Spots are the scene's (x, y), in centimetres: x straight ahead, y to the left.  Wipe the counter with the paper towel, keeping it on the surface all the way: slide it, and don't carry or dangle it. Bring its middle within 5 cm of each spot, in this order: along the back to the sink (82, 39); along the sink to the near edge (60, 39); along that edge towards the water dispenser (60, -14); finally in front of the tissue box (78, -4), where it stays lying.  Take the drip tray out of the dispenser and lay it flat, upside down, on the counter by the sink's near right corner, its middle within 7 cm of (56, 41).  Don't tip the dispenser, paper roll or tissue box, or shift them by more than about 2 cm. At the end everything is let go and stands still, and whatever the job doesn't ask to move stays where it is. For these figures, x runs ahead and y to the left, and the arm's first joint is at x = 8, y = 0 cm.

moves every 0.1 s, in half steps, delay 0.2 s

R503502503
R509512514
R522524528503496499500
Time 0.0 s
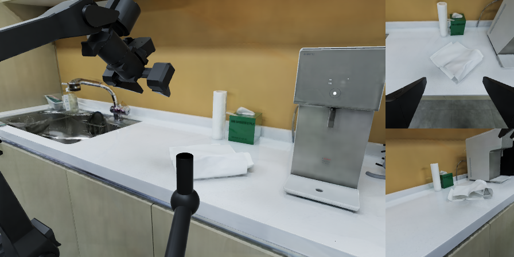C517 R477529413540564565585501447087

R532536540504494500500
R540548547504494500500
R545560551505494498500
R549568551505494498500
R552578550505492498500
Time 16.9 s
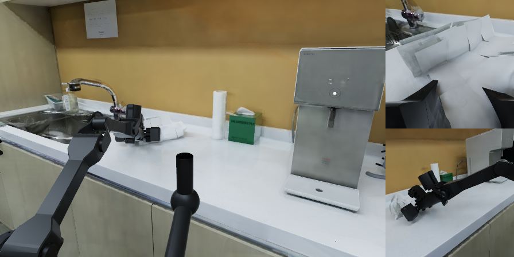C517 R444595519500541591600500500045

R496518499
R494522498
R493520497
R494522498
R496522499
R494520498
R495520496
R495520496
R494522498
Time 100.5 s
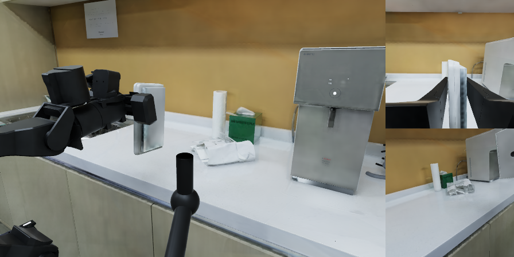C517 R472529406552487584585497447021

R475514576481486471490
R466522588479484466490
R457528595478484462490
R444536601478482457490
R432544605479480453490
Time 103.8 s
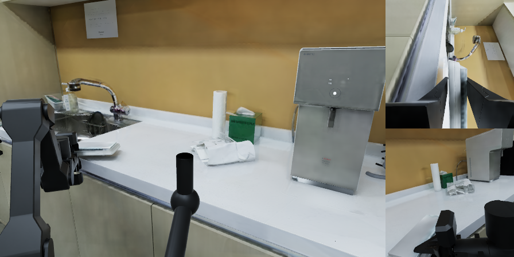C517 R393591466475505597498400504021

R498508499
R500508500
R498506499
R502506501
R502508501
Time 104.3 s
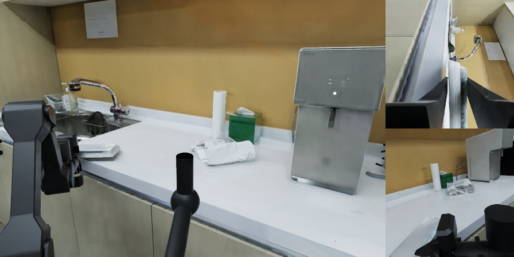C517 R393593466475505597498400504021

R500510500
R498506499
R500508500
R500508500
R500508500
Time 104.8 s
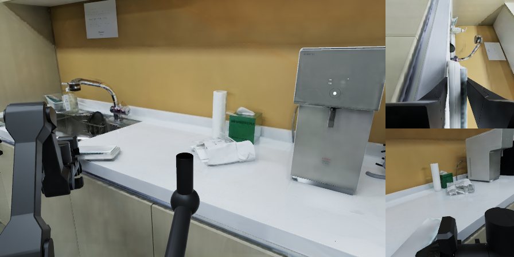C517 R393594466475504597499400504021

R500506500498500499535
R500504500500500500535
R500506500500500500532
R500504500498500499510
hold
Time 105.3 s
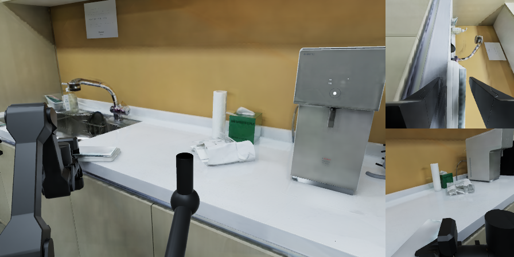C517 R393595466475504597499400504052

hold
hold
hold
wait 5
R502500488494502515533
R507500477487502529533
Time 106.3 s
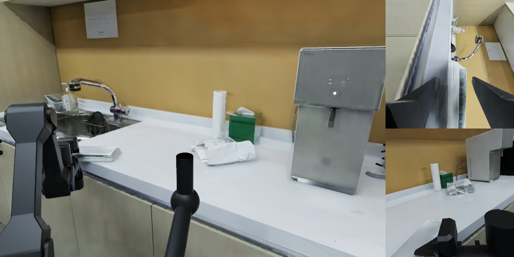C517 R393595466475505597498400504054

R508502473482504536519
R507500475482504536500
R509500476483506534500
R507500477483506534500
R510500480482510536500
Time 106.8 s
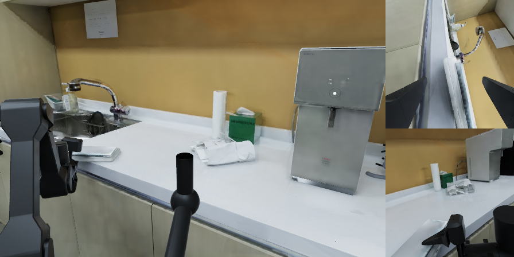C517 R394595461477510597523404516086

R508502479482510536500
R510500480483512534500
R507500481483512534500
R508500484483514534500
R508502484483514534500
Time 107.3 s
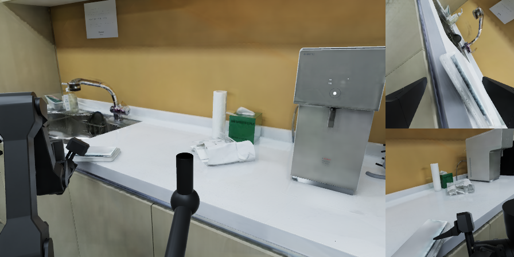C517 R396595456482518597552419525086

R506502483483514532500
R508502486483514532500
R507502488483516532500
R508500490484516535500
R509500493485518533500
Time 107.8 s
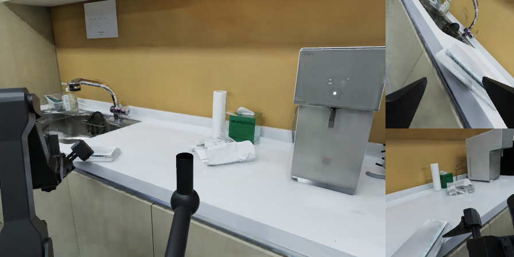C517 R398595452489528595576441526086

R507500494487516534500
R508500497487516534500
R507502498487518534500
R506500500487518534500
R507500503487518534500
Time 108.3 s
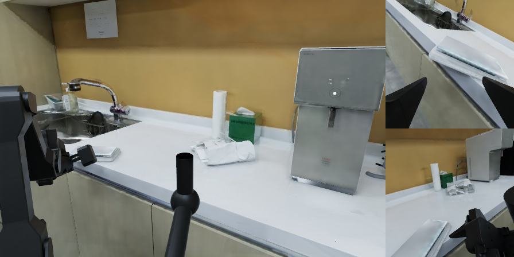C517 R400596450494537593593469518086

R506500507489518534500
R507502509489520534500
R504500517494512521500
R503500525497504507500
R499498530
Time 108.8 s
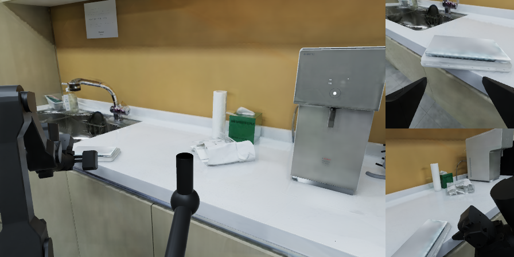C517 R402596451498545589600497503086

R499498532
R499498530
R499498530
R499500519
R501498520
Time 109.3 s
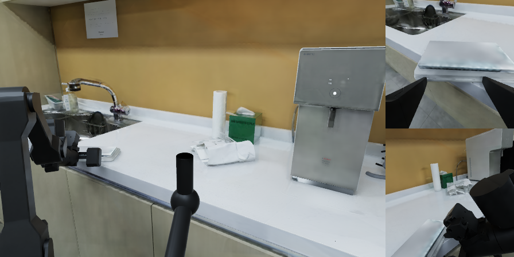C517 R402595459498546589600499502086

R501498524
R501500530
R499500530
R499500525
R500498523
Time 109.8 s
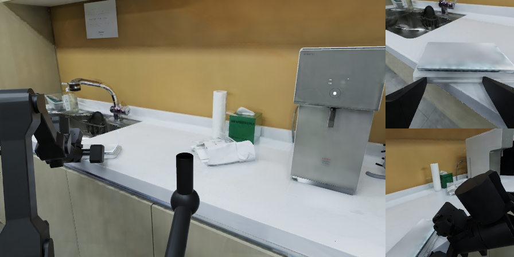C517 R402595465499546589600499502086

R498500521
R499500519
R500500517
R501500515
R501502515
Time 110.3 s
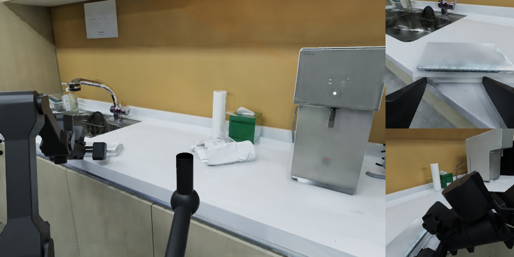C517 R402595470498546589600499502086

R499500513
R499500513
R500502511
R501500509
R501500509
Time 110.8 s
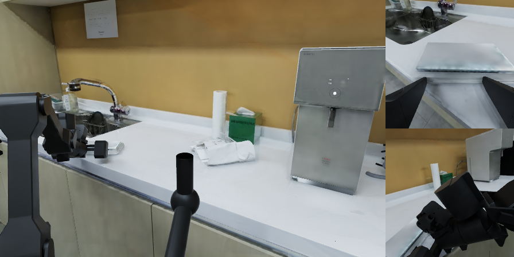C517 R403595474498546589600499502086

R501500509
R500500511
R499502508
R499500508
R501502509
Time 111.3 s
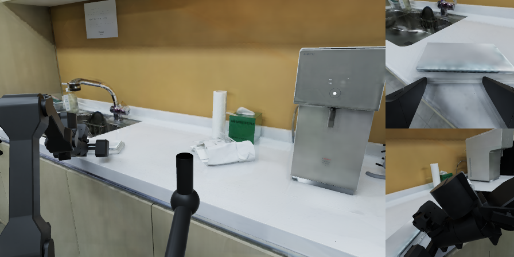C517 R403595476498546589600499502086

R501500509
R499502508
R497500507
R498502506
hold
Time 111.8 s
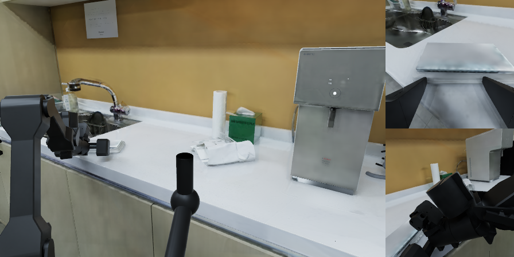C517 R403595478498546589600499502086

hold
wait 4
R502494490
R503484482498500499500
R500480477
R502478479498500499500
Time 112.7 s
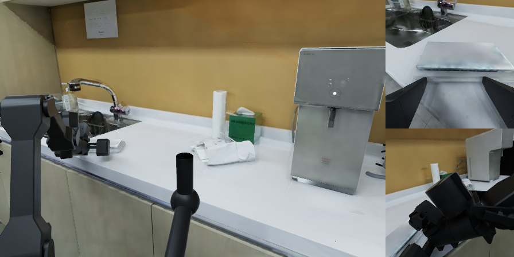C517 R403594477498547588600499502086

R501480481
R502480484496500500500
R499476485494500500500
R499472485
R499472485496500500500
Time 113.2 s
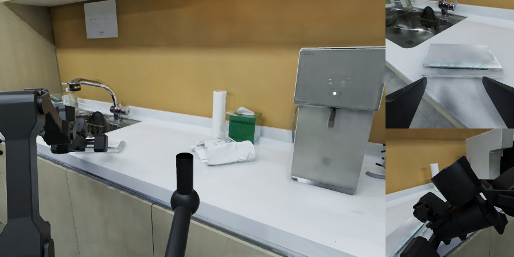C517 R403589473498549587600498503086

R501474487
R502474488496500500500
R502470490494500500500
R500470489494500500500
R500470489494500500500
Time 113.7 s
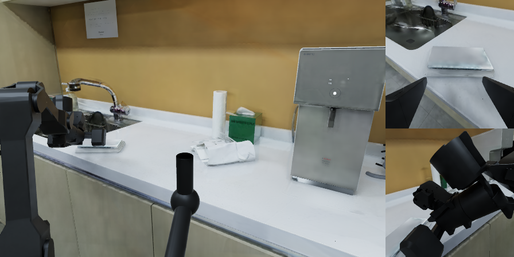C517 R403583469498553585600498503086

R500474489
R500484494
R500494500
hold
hold
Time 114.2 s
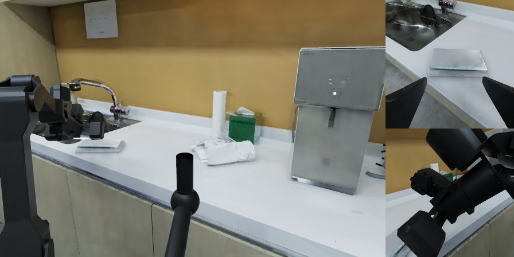C517 R403578467499556583600498503086

hold
hold
hold
hold
hold
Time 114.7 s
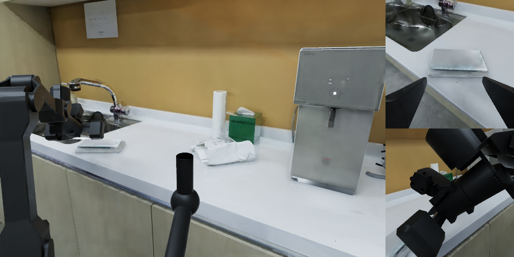C517 R403578468499556583600498503086

hold
hold
hold
hold
hold
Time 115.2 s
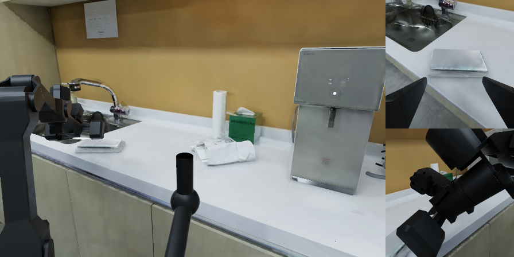C517 R403578468499556583600498503086

hold
hold
hold
hold
hold
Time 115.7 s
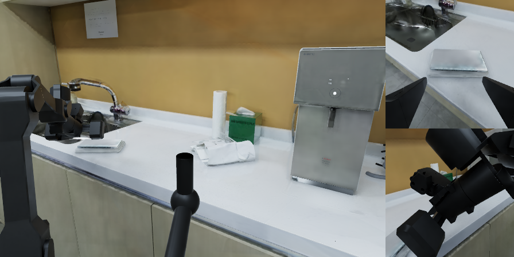C517 R403578468499556583600498503086

done
